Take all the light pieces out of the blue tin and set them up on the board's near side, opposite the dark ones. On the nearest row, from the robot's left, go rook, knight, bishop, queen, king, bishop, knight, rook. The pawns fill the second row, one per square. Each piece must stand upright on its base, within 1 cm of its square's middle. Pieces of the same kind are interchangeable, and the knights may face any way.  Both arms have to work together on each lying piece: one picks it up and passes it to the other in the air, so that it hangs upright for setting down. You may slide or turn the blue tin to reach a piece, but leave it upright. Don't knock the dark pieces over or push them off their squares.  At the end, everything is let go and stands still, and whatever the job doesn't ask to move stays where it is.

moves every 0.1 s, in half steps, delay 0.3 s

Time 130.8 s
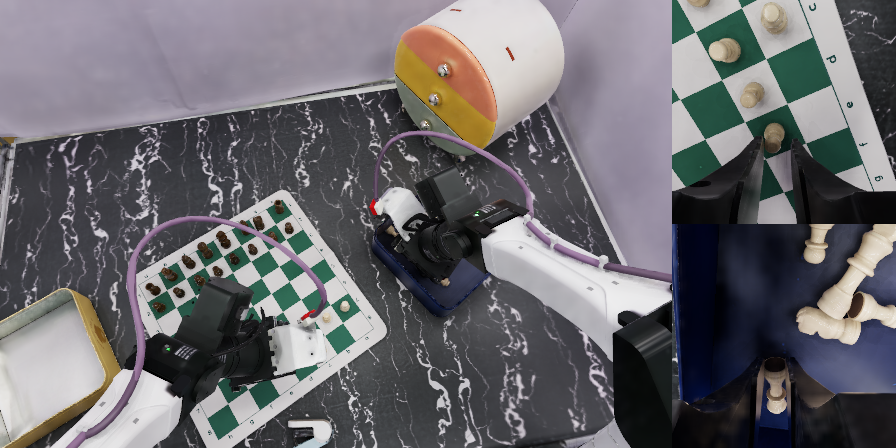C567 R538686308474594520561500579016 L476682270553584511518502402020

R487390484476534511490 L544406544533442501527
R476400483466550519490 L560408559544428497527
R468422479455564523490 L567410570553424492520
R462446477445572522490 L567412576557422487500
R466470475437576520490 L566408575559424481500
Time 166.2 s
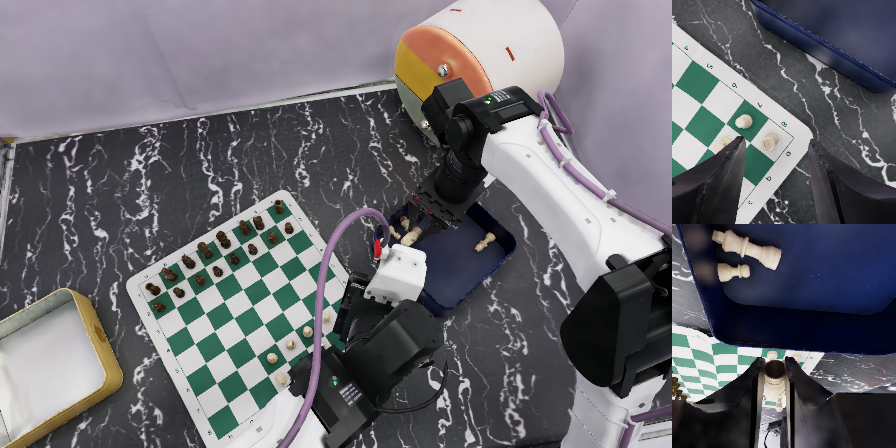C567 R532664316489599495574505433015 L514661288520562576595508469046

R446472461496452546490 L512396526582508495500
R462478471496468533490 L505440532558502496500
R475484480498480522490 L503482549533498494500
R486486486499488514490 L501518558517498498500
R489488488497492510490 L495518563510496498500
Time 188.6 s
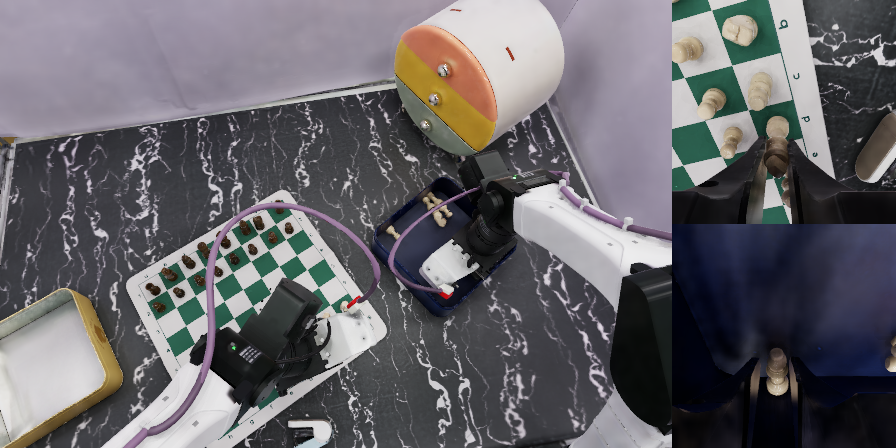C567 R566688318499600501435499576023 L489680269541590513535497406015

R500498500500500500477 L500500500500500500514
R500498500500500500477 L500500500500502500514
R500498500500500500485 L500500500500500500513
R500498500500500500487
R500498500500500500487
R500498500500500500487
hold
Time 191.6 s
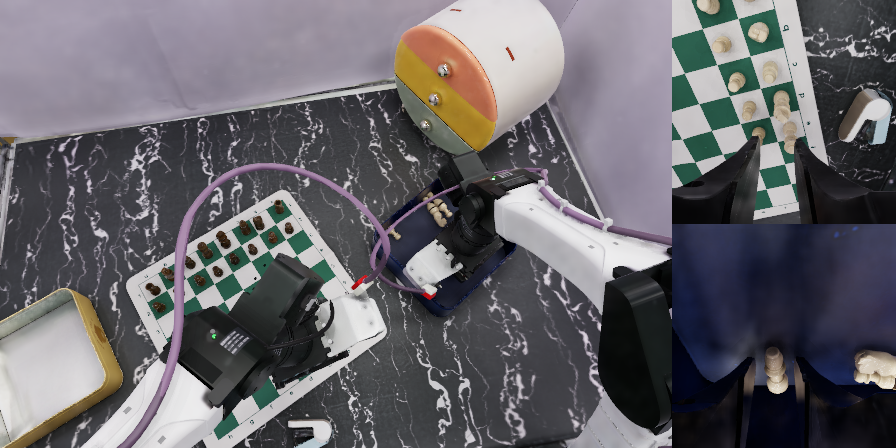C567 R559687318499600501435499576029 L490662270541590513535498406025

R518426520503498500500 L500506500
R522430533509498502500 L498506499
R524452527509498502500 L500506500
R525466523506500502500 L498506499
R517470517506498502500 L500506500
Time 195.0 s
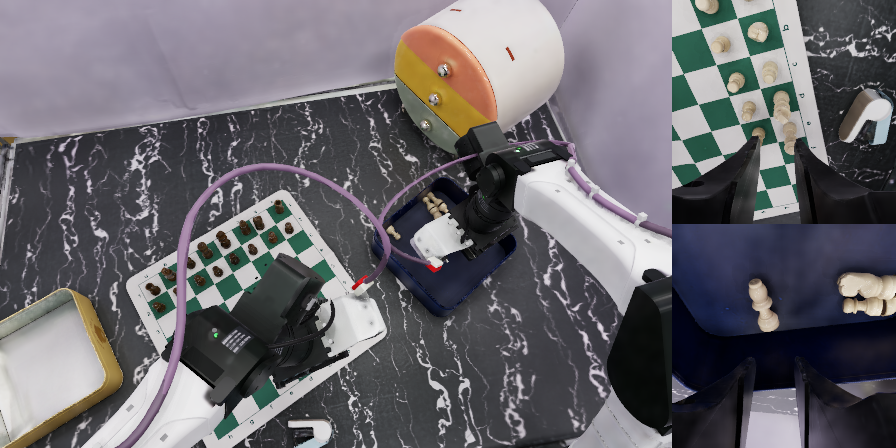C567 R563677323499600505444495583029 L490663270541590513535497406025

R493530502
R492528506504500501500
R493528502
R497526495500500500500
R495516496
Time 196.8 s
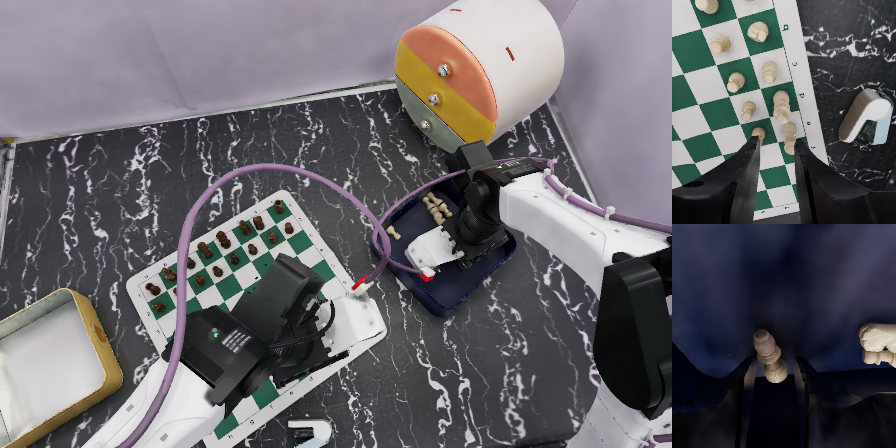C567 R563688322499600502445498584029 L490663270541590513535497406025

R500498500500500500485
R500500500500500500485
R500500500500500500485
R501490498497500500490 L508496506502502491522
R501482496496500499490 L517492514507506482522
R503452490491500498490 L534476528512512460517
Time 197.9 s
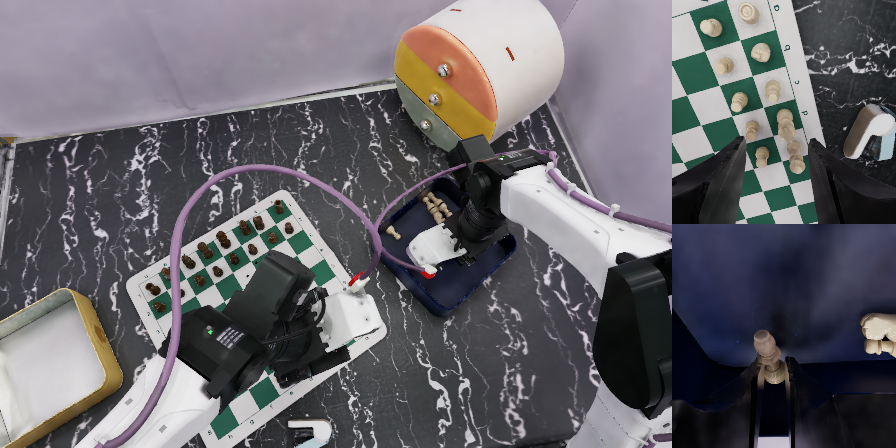C567 R563683321500600498446502584016 L492665273553584513532495405045

R368410433477554582490 L556394561539522408500
R354418432473556589490 L551386560541520409500
R351424432466554591490 L546384561541518409500
R353428434461552592490 L540392559541516412500
R364432445461546585490 L535412549535514420500
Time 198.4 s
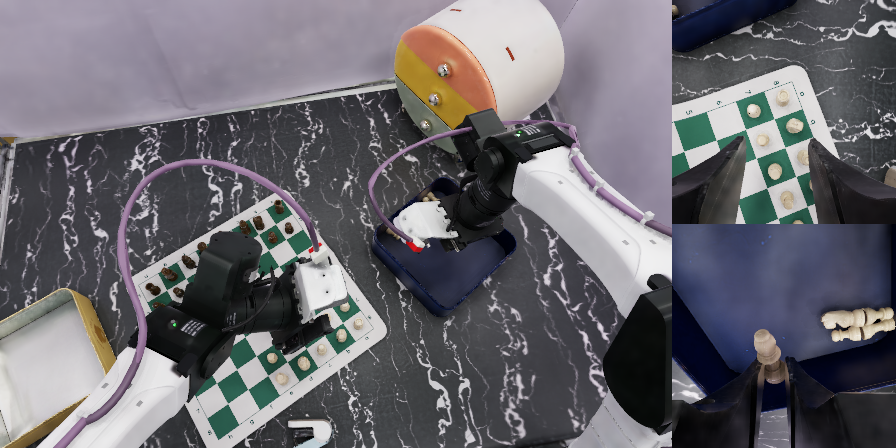C567 R550671316473596493465497593016 L499658285585549519524496403045

R373434456467540579490 L530420543531510424500
R407444465477526559490 L538454539520506441500
R437454469487514541490 L544490538509502458500
R460454485497506529490 L556500530506502474500
R473458496503502521490 L564482529510500482500
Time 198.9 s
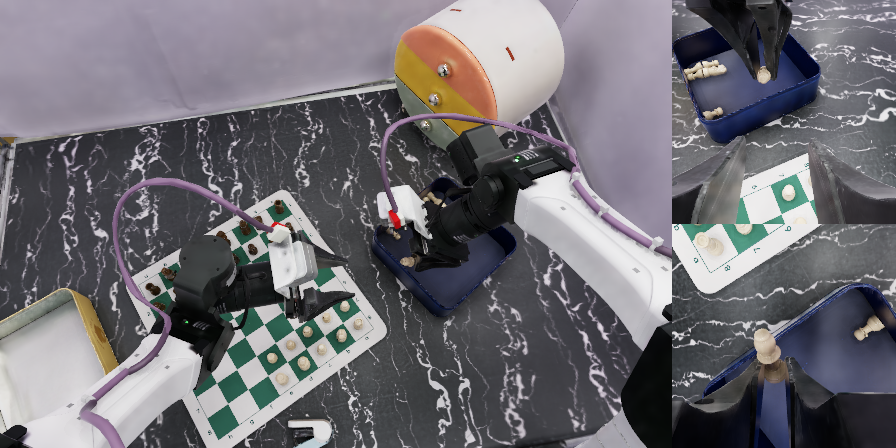C567 R529667303435574486494513599016 L505651295598507521521500402045

R480458502508500519490 L566456523515500484500
R483460502509500518490 L558456521515500489500
R486462501510498516490 L536472519509498492500
R486462501509498515490 L523480516505498494500
R487464503510498513490 L510480519504496495500
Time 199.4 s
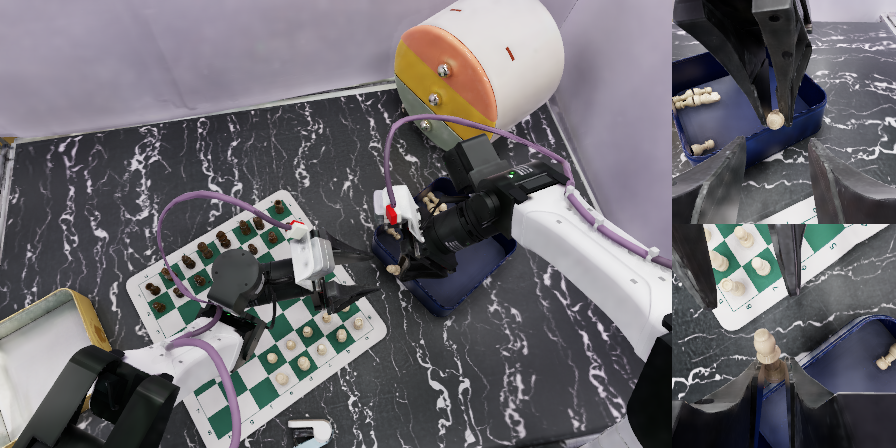C567 R524666300428567485498520598016 L517655298598494517517499401045

R492476504505498509490 L507478516504496495500
R496490502 L504476517505496494500
L504476517504496495500
R503504503 L503476515504498495500
R503506503 L504476514504498495500
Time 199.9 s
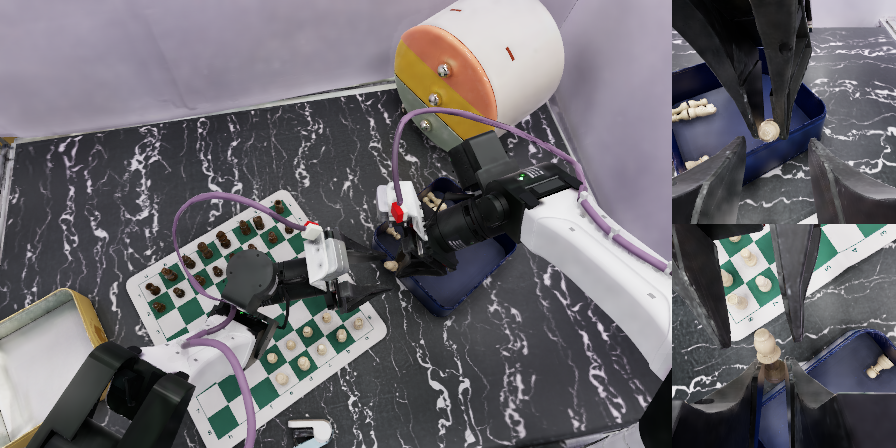C567 R522661300423563487496516599016 L519656299598494517517499401045

R503506503 L503480513
R503506503 L502488507
R502506501 L502494504
R502504501
R502506501
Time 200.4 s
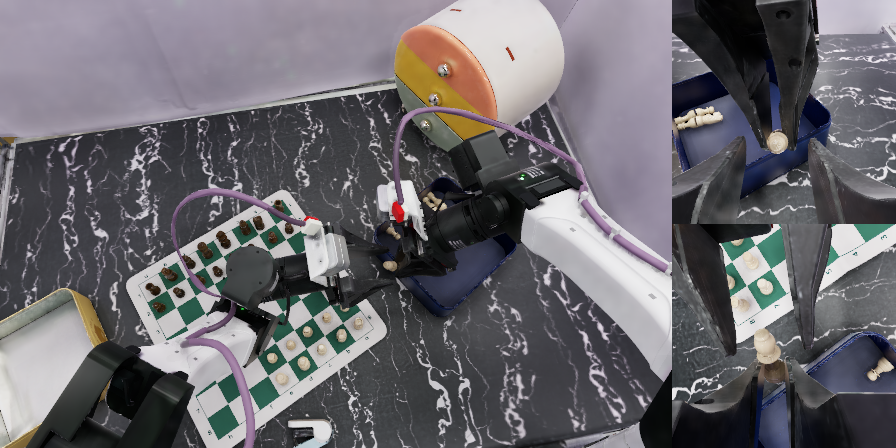C567 R522661300423562486496516599016 L519653300598492518518500402045

R502504501
R502504501
R502504501
hold
hold
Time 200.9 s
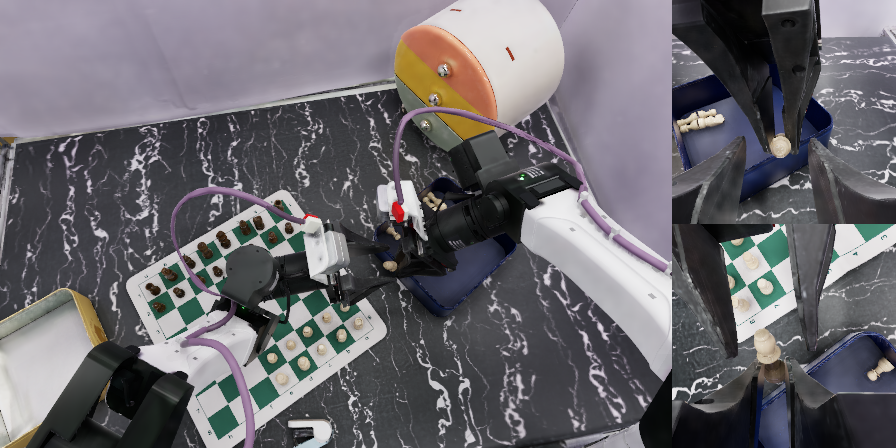C567 R522661300423562486496516599016 L520653301598492518518500402045

hold
hold
hold
hold
hold
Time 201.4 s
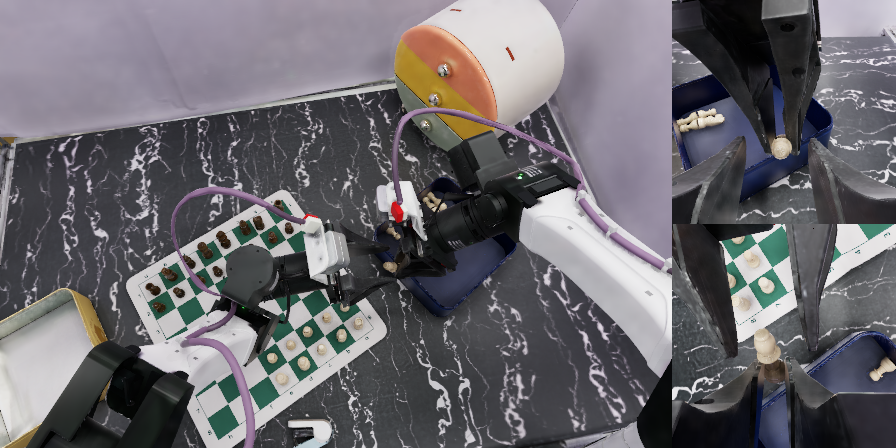C567 R522661300423562486495517598016 L520653301598492518518500402045

L498496499503500497500
L497490497502498494500
L497492497501498493500
L497496495498498493500
L495504496
L497508495
L497510495
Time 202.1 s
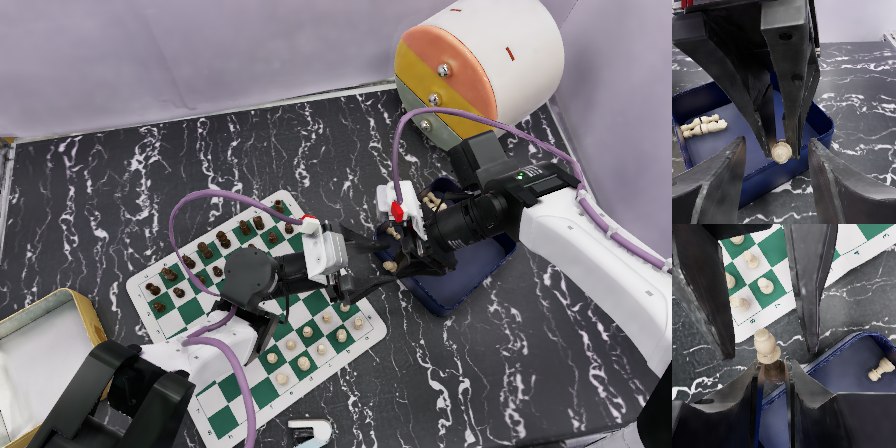C567 R522661300423562486495517598016 L520651301598489518518502402045

L497510495
L497510495
L497512495
L498512496
L498508496
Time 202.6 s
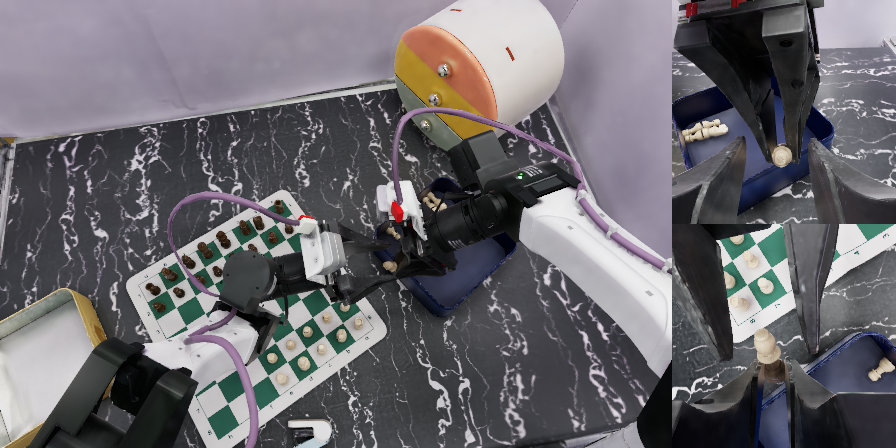C567 R522661300423562486495517598016 L520651301597487518519501402045

L498504499499500502486
L500502500499500502486
L500500500499500502488
hold
hold
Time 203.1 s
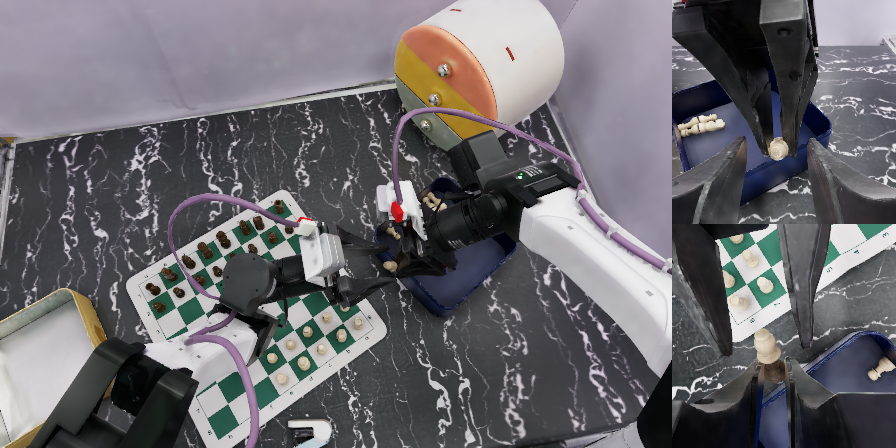C567 R522661300423563486495517599016 L519652300597488519519500402035

hold
L500498500502500501466
L500496500502500501466
L500496500503500500478
L500496500503502500490
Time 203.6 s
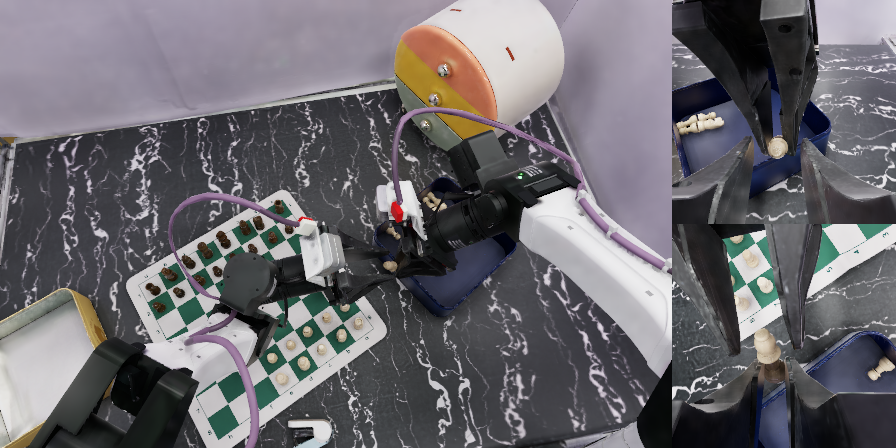C567 R522661300423563486495517599016 L519653300598488519519499402029

L500494500503502500490
L500496500503502500490
R499500502501500498518 L501496498
R500500500500500500518 L501496498
R500500500500500500516 L500496500
L500494500
L500494500
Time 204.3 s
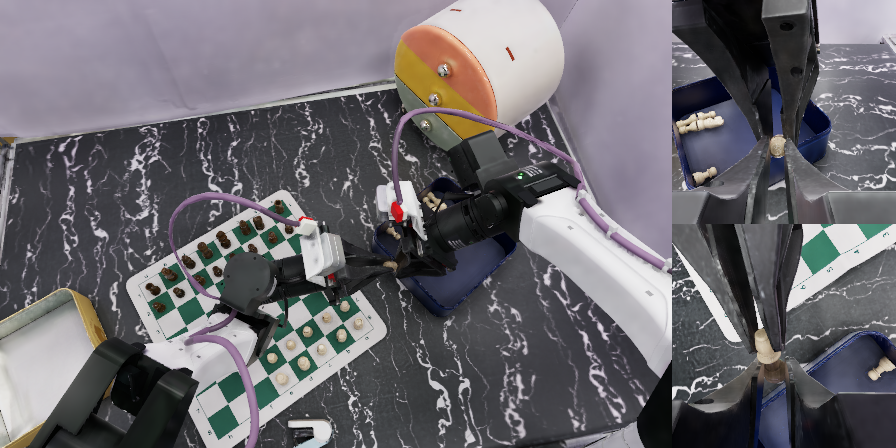C567 R522661300423563486495517599023 L519653300597489519519498402011

L500494500
L502494501
R506494499498502499500 L493488499
R513490497497502497500 L484480497
R525486510493514486500 L464480481498502509490
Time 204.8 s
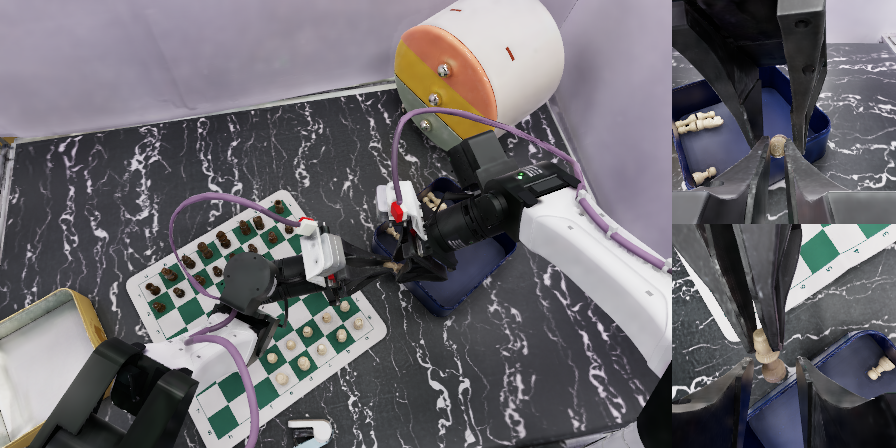C567 R522661300424563486495516599032 L519653300598489519519499402011

R537484525489526478500 L440480466493502518490
R551494542482552462500 L408502435489502535490
R559506548472572452500 L393526413486502548490
R559520551471586447522 L383560381481504562490
R557524557474594450522 L379584357473508568490
R553528562481598454516 L374592345469510570490
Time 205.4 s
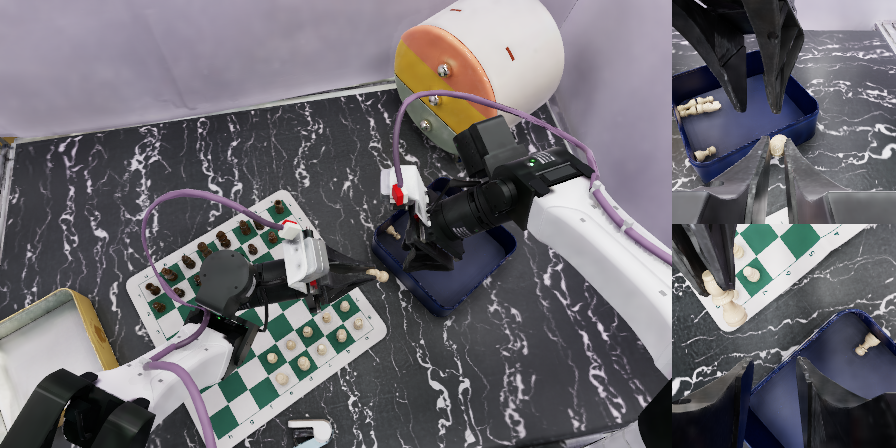C567 R526658304429570493508518598032 L511649295598498519519499402011

R549524566487598459500 L370594337467510571490
R546520574498600465500 L369586351474508569490
R545516578504602470500 L369572364485504568490
R542514578512602476500 L391572390488500555490
R539512581519602480500 L417578412485498540490
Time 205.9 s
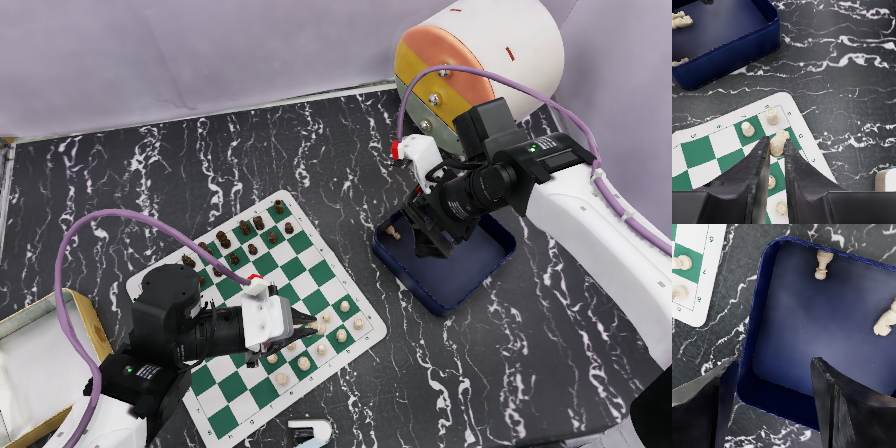C567 R535661313453587513560520577054 L491652276594531518518502402011

R538508583527602486500 L449598443485498524490
R538508583532602490500 L469604472490498515490
R530522574532584495500 L482588480490500510490
R523540563530568498500 L490572484489500507490
R514564543521544497500 L492546491492498504490
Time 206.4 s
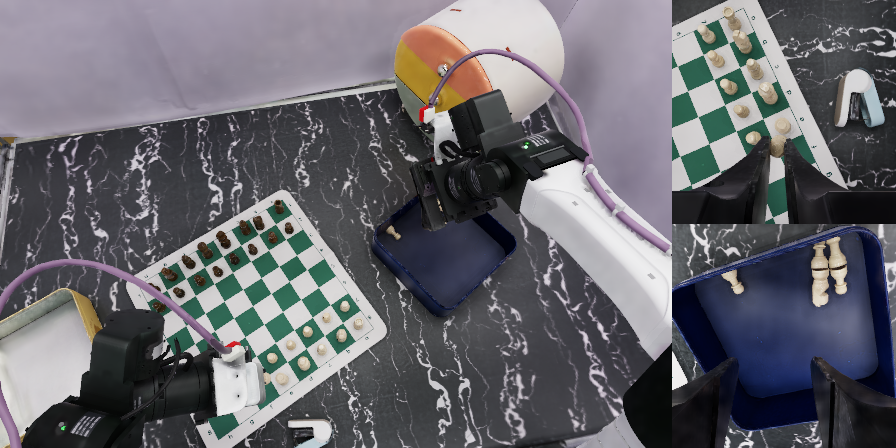C567 R542662324481591537594506534054 L475661261582554518518505402011

R506576528515528497500 L494530492494498501490
R505572512508518496500 L497522495
R506560502504512495500 L497520495
R505536504504508495500 L496520492494498501490
R503520505505506497500 L495520491492498501490
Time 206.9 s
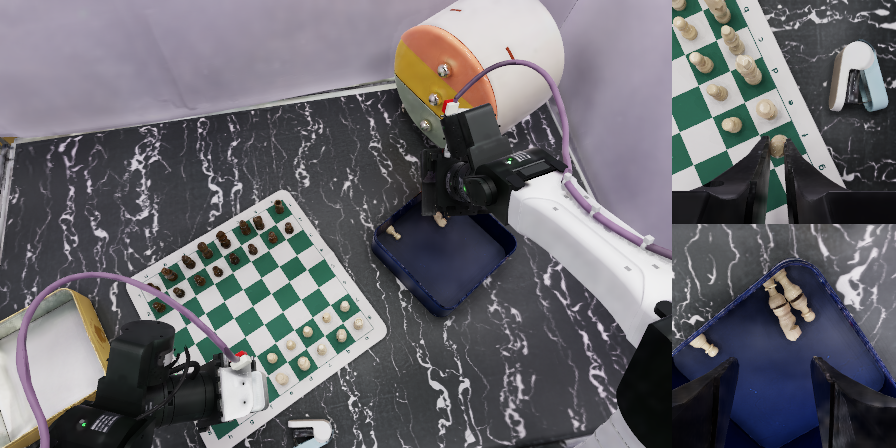C567 R545671331496587549600502504054 L474670259581557516518503402011

R503514505505506497500 L496518492492498501490
R503514503505506497500 L498510496
R504514501505506497500 L500506497
R504514501503506497500
R504510501503506497500
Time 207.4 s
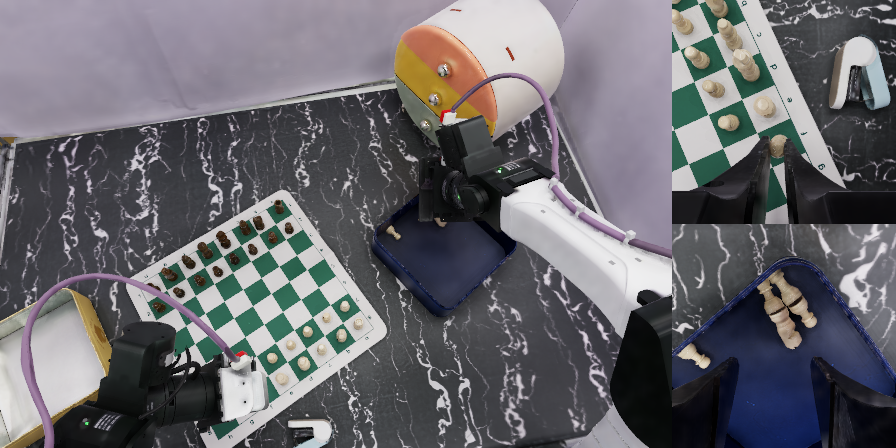C567 R546675331497587549600502503054 L473672258580558515518501402011

R502504504
R500502503
hold
hold
hold
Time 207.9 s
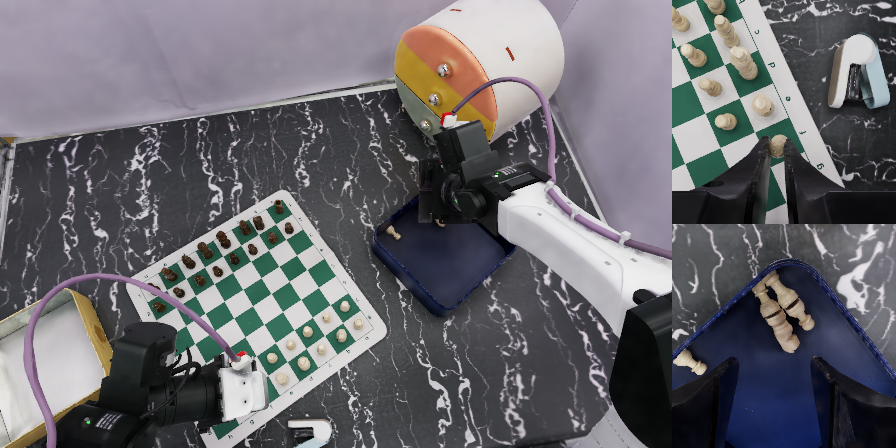C567 R546676331500586551600500500054 L473672258580558515518500402011

hold
R498510499500496500500 L502502504504502498490
R497516500 L502506507508502496490
R497524497500494500500 L500516503507502495490
R498526496497494500500 L500522497504502495490
R497516497497494500500 L503516497
R494506501500494500500 L506504499504504495490
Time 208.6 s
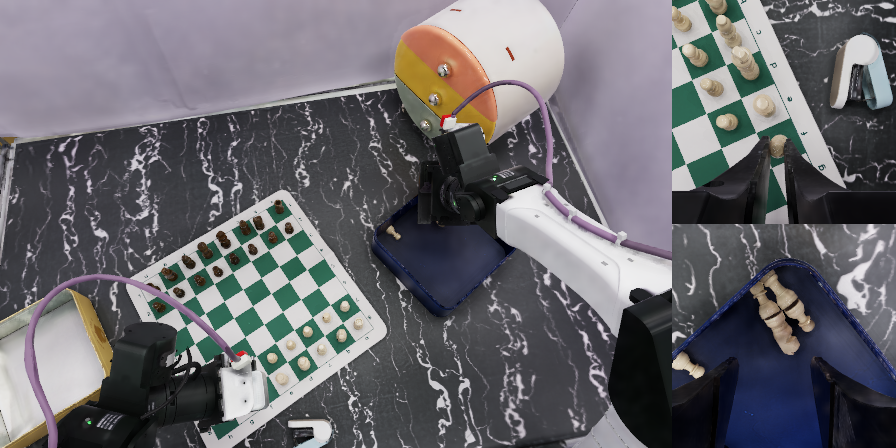C567 R546678331500586551600500499054 L473673258580557516519501402011

R496498502502494501500 L506494502504504495490
R496496502502494501500 L506492502504504495490
R496496502 L506494499501504496490
R497496500 L506494499501504496490
R495500503 L504496501504504495490
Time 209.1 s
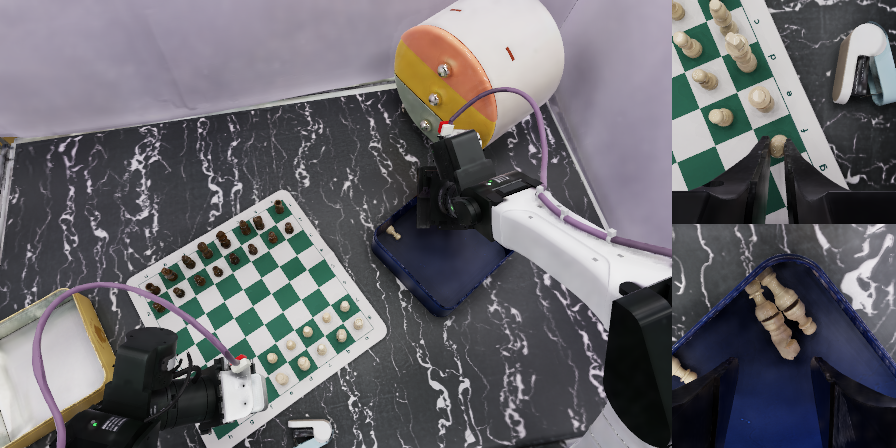C567 R546681331501587550600500499054 L473676258580557517520501402011

R493504505 L505500504504502495490
R493516505502498504500 L503504503
R495528506 L503512497500502500490
R497532500 L499512494
R498532496497498500500 L501508496
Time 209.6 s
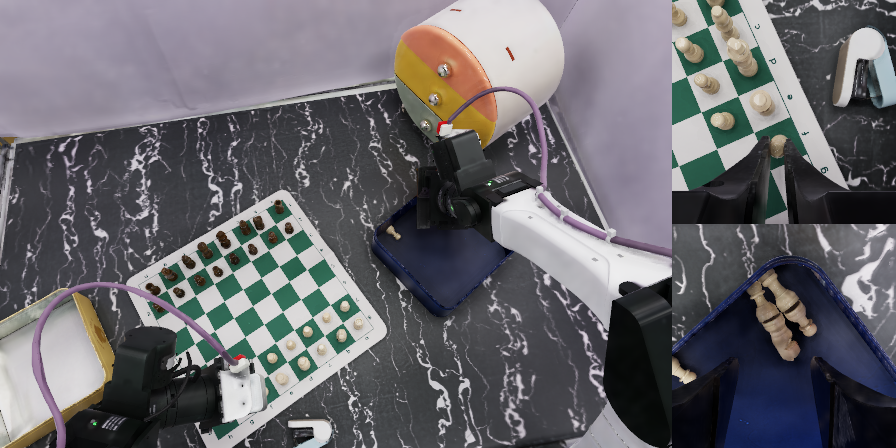C567 R546681331500586550600499501054 L473676258581556517519502402011

R500518497 L500504497
R497508500 L500504497
R497504500 L500504497
R497504500 L500504497
R498504499 L500504497
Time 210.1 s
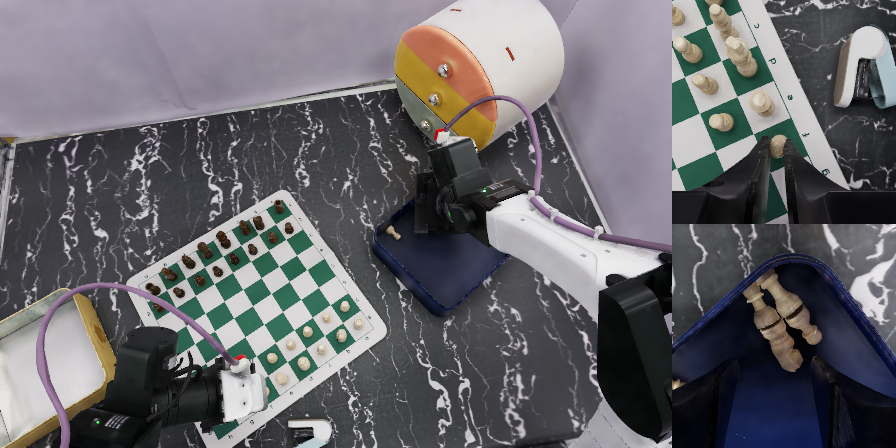C567 R546686331500587550600499502054 L473677258582555516518501402011

R498504499 L500502497
R498504499 L500502497
R498504499
hold
hold
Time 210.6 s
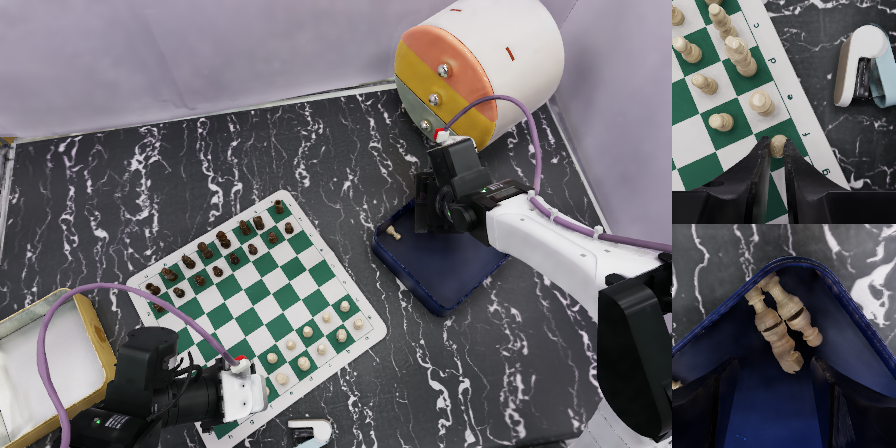C567 R546686331500586550600500502054 L473677258582556516518502402011

hold
hold
R500500500500500500460 L501500498500500500514
R500498500500500500460 L501500498500500500514
R500500500500500500460 L501500498500500500513
R500500500500500500483
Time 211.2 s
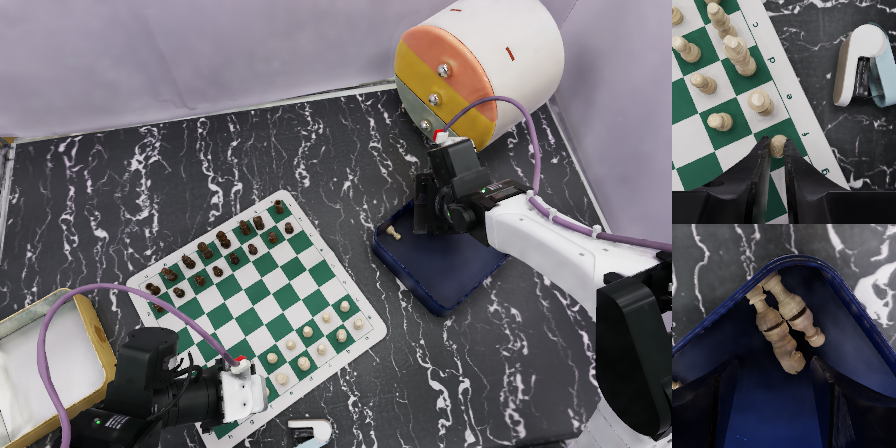C567 R546686331499587550600500502049 L473677258582556516518502402011

R500500500500500500486
R500500500500500500486
R500500500500500500486
R501494498 L498490499497500500500
R503488497497500500490 L498480499494500501500
R503472497496496499490 L498456496492500501500
R501454498496492499490 L500430497492500501500
R499446494496472499490 L504416514503500500500
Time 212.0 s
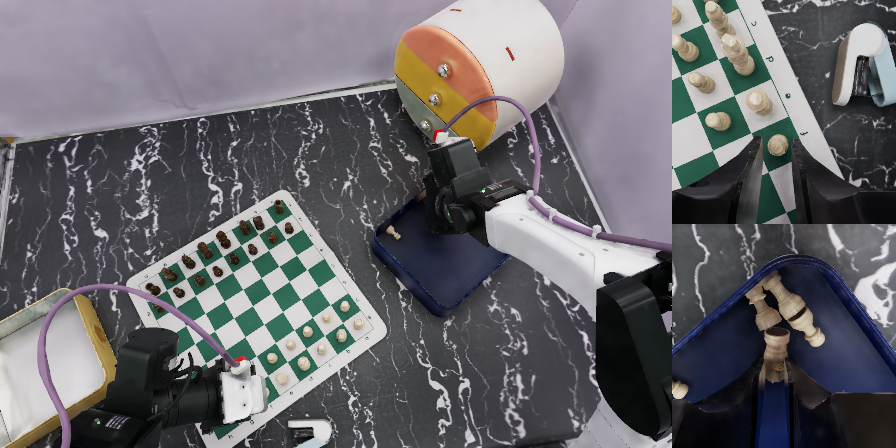C567 R546686331499587550600500502015 L473678257581556515518501402021

R498438496500454500490 L505420519510500498500
R499442489506434502490 L503450513
R501442486513422503490 L501472506
R512458489516438506490 L500482503
R516480490515458504490 L502482504
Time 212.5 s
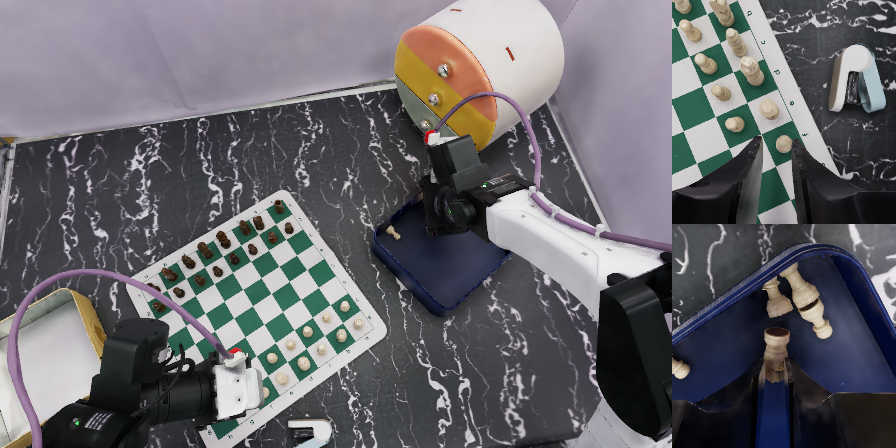C567 R545685329493589545599499516015 L473668259582556516518502402021

R511502499512478505490 L502482507
R506512505510488503490 L502482507
R505508507507494504490 L501482508
R505504507505498504490 L501486506
R505500507 L502492501
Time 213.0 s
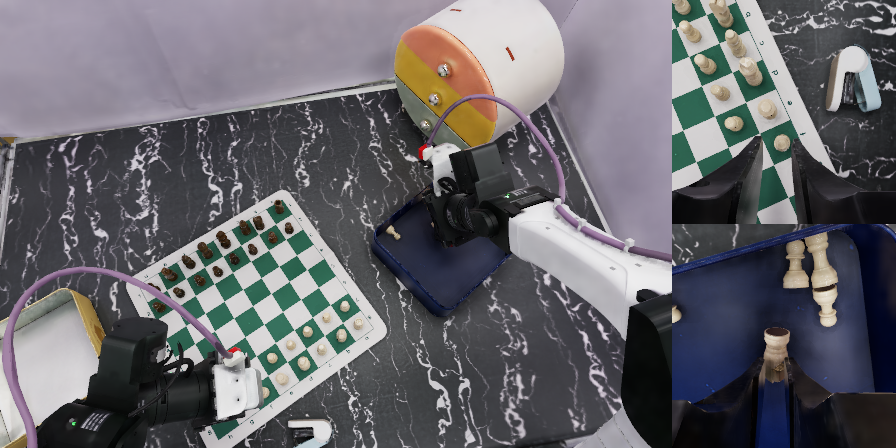C567 R547685325480588543590499544015 L473667259581556515518501402021

R506500505
R506498505503502503516
R507500504502502501516
R507500504502502501514
R507498504
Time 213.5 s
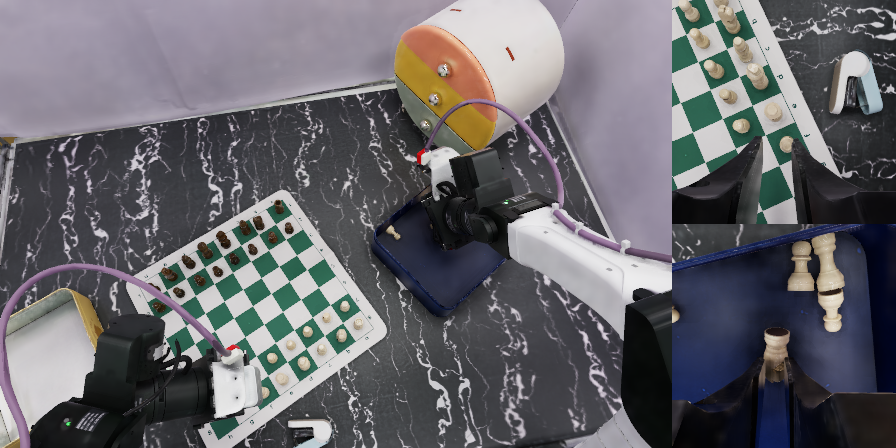C567 R547686325478587544589499546015 L474665260582555516518502402021

R507498504
R506498502
R502496501
R500490497499500502500
R501482493497498500500
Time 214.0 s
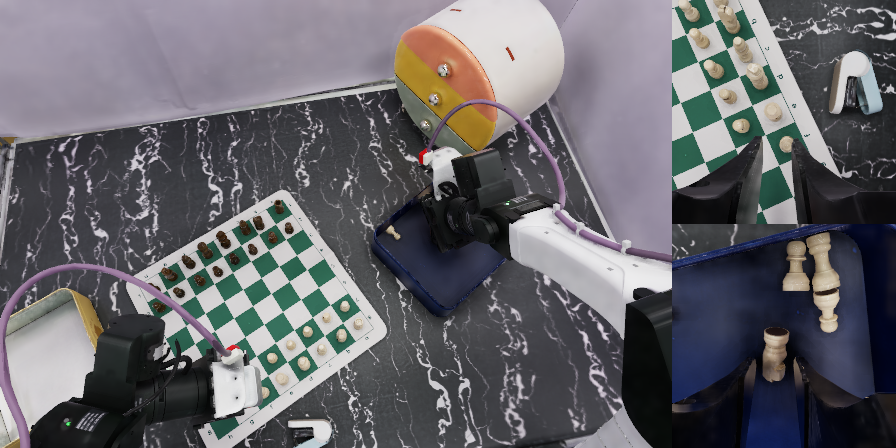C567 R547686325478587545589499545029 L473665260582555516518502402021

R503464487493500499500
R505446481490500497500
R500432490484500492500
R494422501479500488500
R480432530483500489500
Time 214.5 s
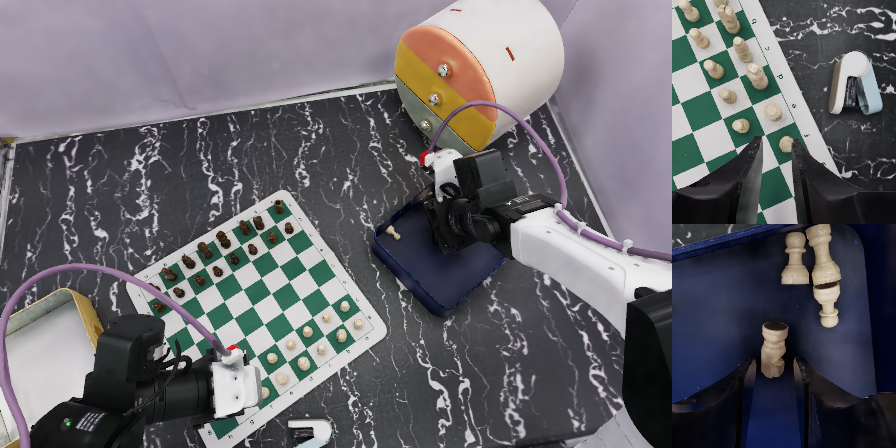C567 R548687323479588542589500545029 L474665260582555516518502402021

R474464544483500489500
R483508524480500489500
R489526501480500489500
R494516485485500490500
R493498489494500492500
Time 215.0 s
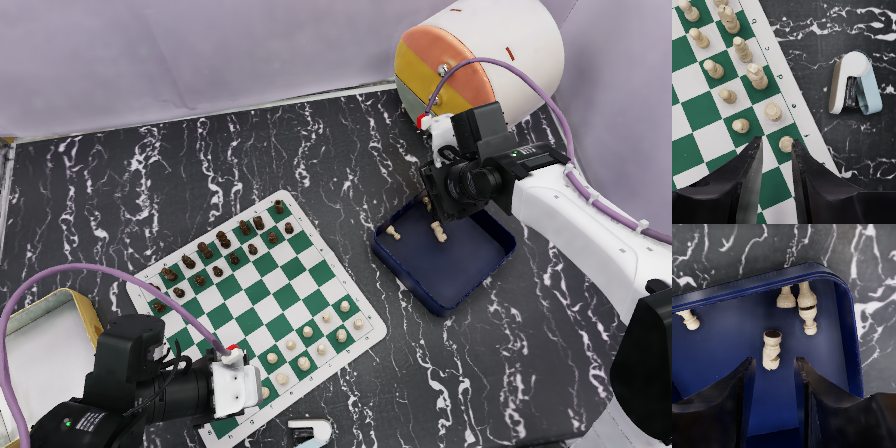C567 R545674332480590538589501545029 L474665260582555516518502402021

R491488498499500494500
R493490499
R493490499
R494490498
R493490499
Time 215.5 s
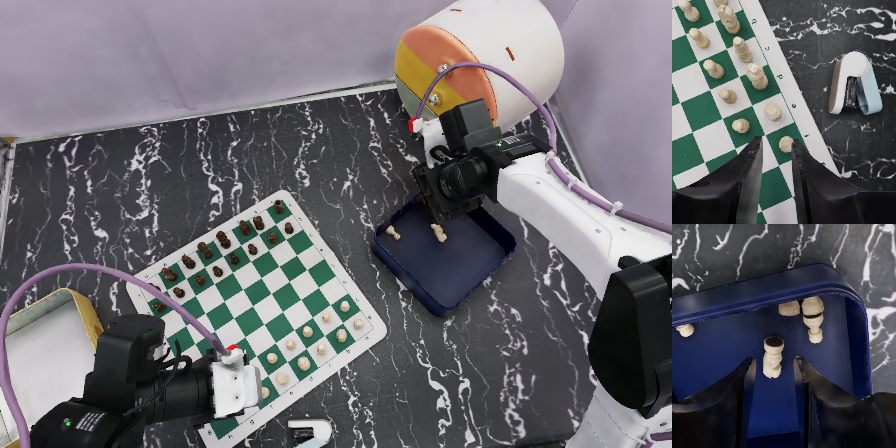C567 R545678331482593532589502545029 L474665260582555516518502402021

R496494499
hold
hold
R503504500
hold
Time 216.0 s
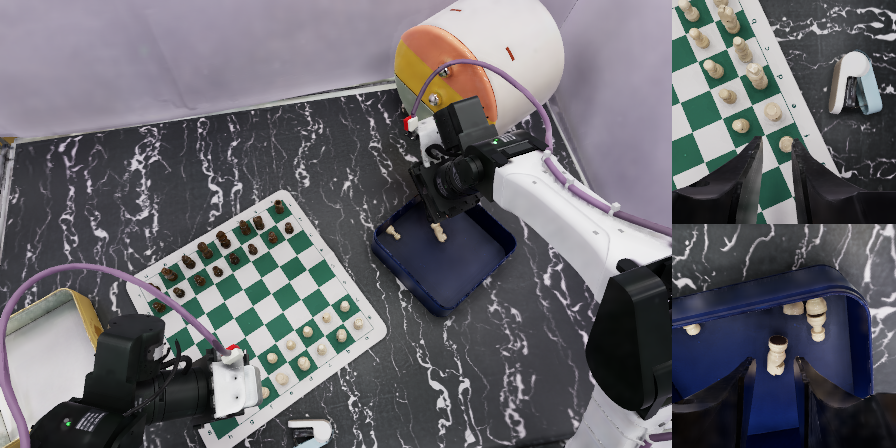C567 R544677331484593532589499546029 L474665260582555516518502402021

hold
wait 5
R500506503502506501500
R501514506502514501500
R502524501500516500500
R507532495497514500500
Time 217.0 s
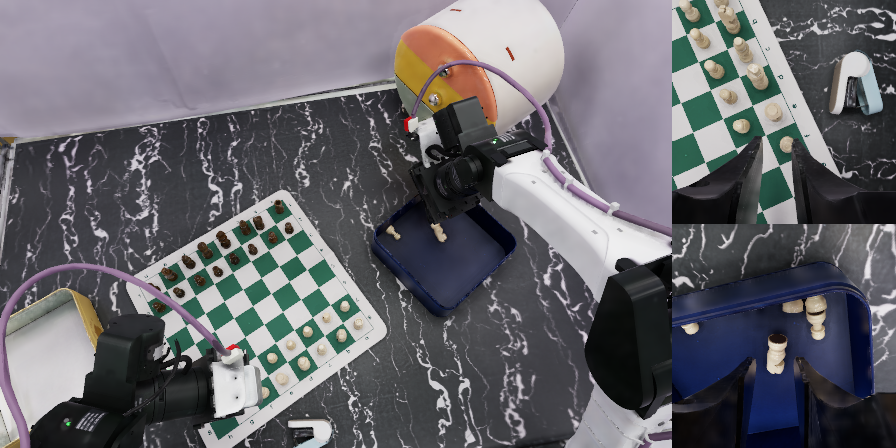C567 R544677331485594531589499546029 L474664260582555516518502402021

R508530491496510499500
R507524488497506497500
R505518491
R506514492
R506514492
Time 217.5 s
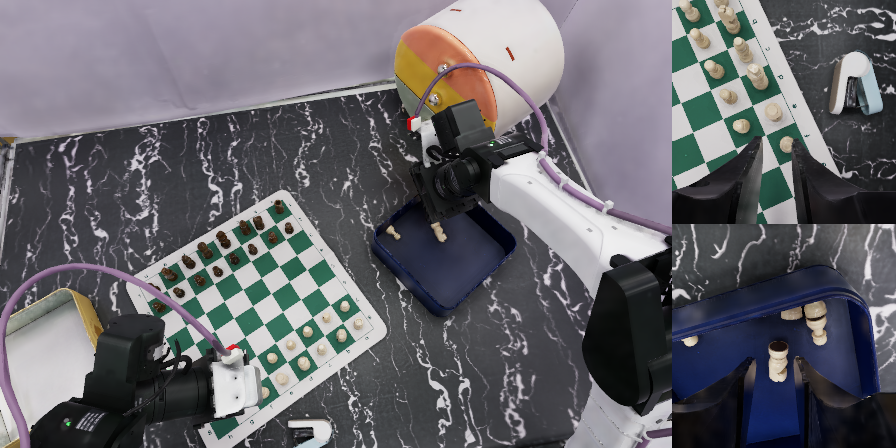C567 R544679331486594532592500540029 L474664260582555516518502402021

R505514491
R504516493
R500514500
R498520506502500501500
R496530507
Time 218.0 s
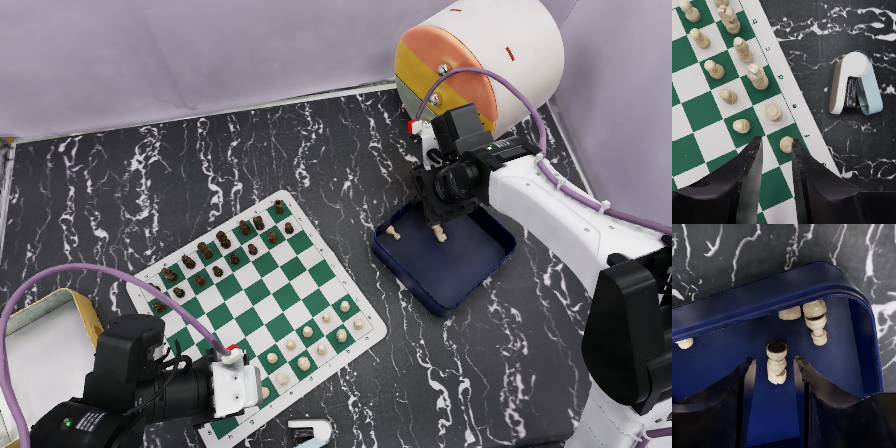C567 R545681331487594532592500538029 L474664260582555516518502402021

R499532502
R501530496
R500516497
R499506502
R497498503
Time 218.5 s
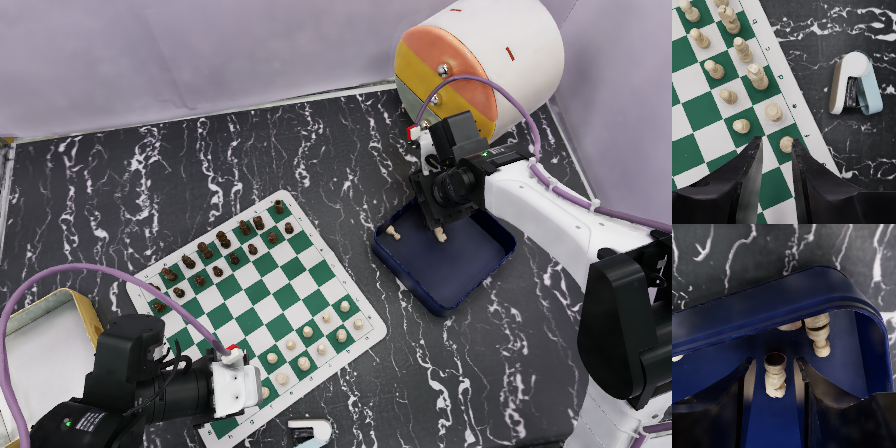C567 R545685331487594532592500538029 L474664260582555516518502402021

R497498503
hold
hold
hold
hold
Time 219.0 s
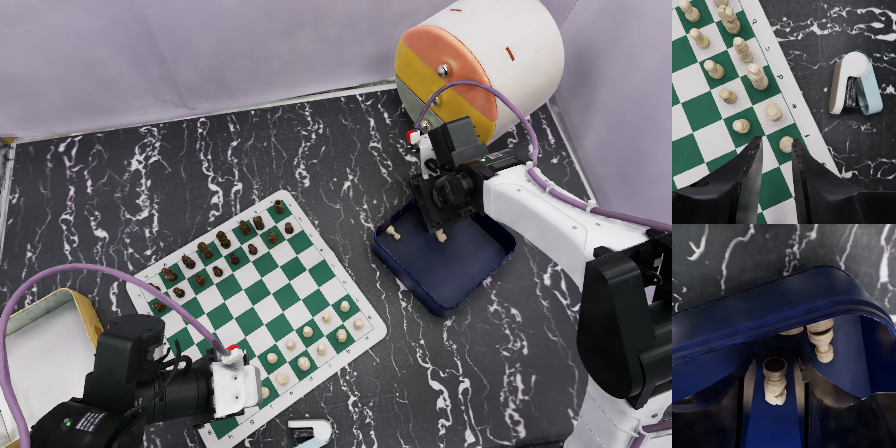C567 R545687331487594532592500538029 L474665260582555516518502402021

R498498499498500499470
R500498500498500499470
R498498499498500499482
R498498499498500499485
R500498500498500499485
R500498500498500499485
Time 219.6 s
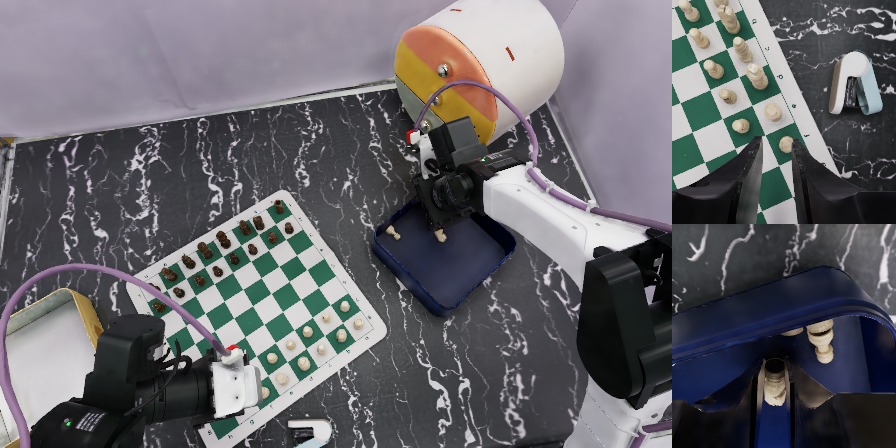C567 R545687331487594532592500538015 L474665260582555516518502402021

R498490499 L505496512503494500526
R500484500496500499490 L512492523506488499526
R501458496494500498490 L530476548515472497520
R502434491491500498490 L543462571525460495500
R497412482487508503490 L551448586535450492500
R492398472486514507490 L554440598539444490500
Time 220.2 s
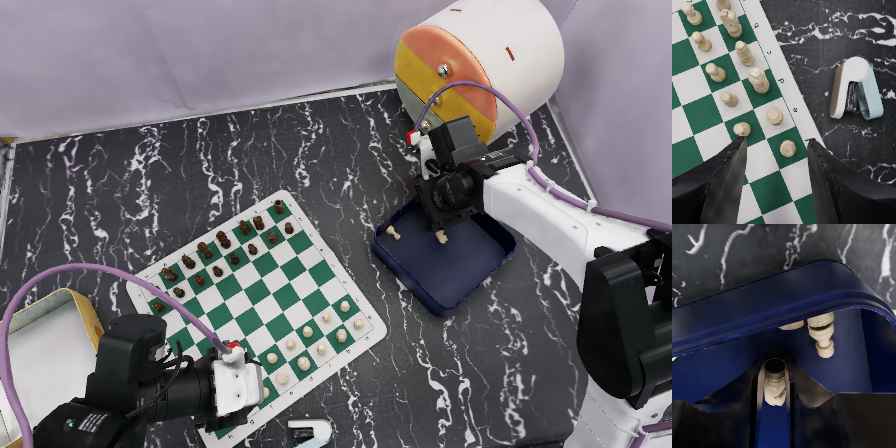C567 R545686330488594530593500538015 L475664260582554518520502402045

R474404463482536522490 L554438598541442487500
R456412453481552533490 L554438598541442485500
R440424441476568542490 L551440596540444483500
R431430436473576548490 L551444596538444482500
R427434435471580548490 L549440595541446479500
